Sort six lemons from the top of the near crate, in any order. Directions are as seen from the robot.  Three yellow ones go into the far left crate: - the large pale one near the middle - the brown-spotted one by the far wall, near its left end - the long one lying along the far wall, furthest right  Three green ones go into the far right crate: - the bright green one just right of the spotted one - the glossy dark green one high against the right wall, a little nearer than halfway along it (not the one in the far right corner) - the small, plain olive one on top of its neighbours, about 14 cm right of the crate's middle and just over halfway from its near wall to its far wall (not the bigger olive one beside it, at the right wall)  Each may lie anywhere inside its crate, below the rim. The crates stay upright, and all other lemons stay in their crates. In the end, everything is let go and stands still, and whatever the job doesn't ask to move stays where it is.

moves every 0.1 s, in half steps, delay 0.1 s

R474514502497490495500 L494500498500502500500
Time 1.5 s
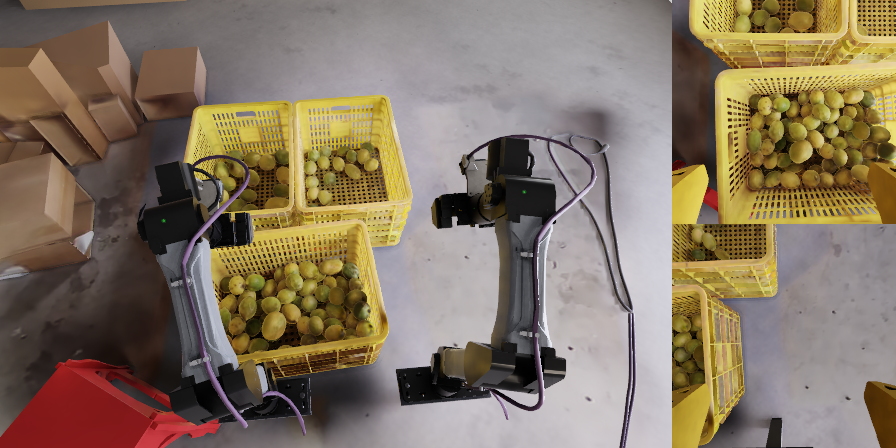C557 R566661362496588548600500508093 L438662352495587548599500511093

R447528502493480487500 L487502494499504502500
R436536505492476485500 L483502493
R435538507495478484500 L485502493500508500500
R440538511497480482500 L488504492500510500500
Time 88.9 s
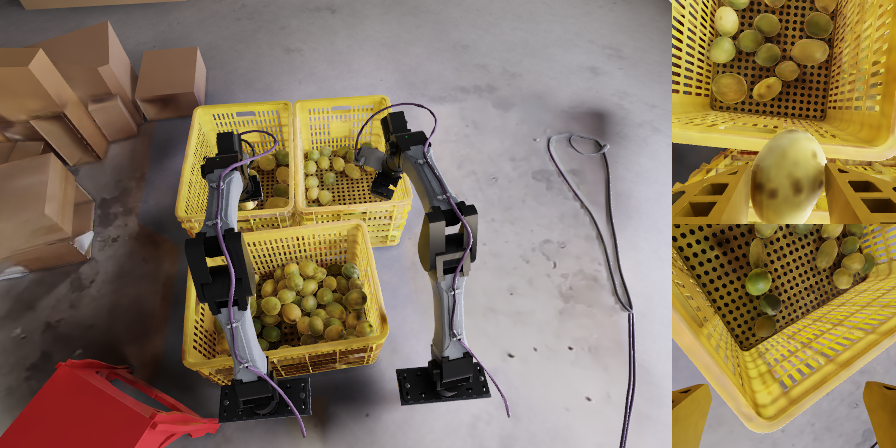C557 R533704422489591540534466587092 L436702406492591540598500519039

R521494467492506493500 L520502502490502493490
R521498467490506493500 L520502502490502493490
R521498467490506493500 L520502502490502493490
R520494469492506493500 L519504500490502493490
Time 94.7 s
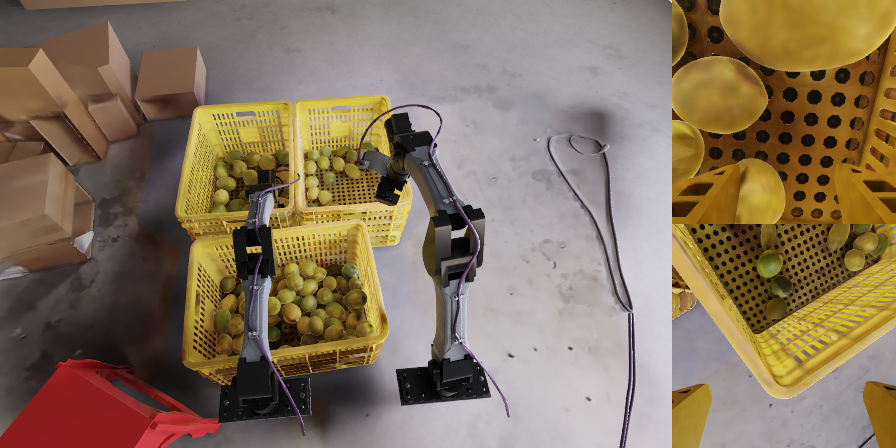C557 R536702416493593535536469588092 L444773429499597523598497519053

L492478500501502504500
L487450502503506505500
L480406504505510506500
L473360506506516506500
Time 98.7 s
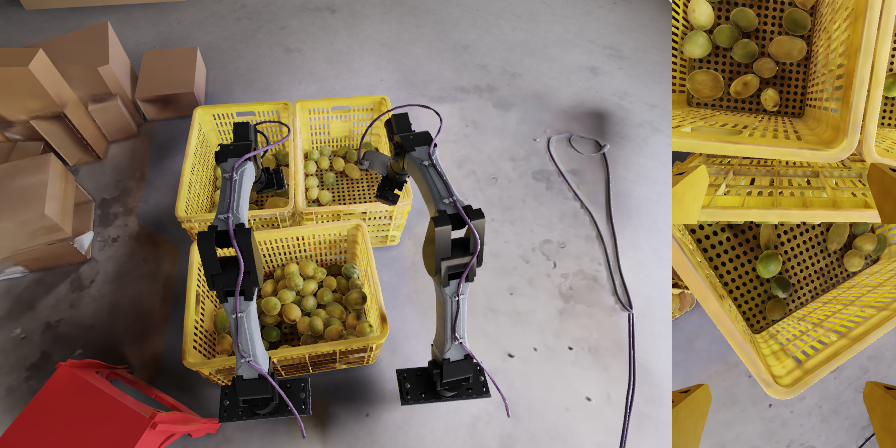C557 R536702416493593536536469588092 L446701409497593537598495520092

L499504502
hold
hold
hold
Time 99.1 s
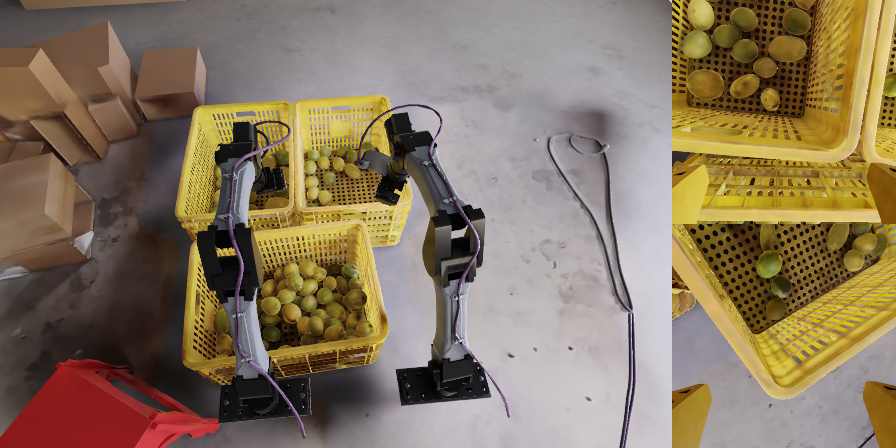C557 R536702416493593536536469588092 L446701409497593537598495520092

done
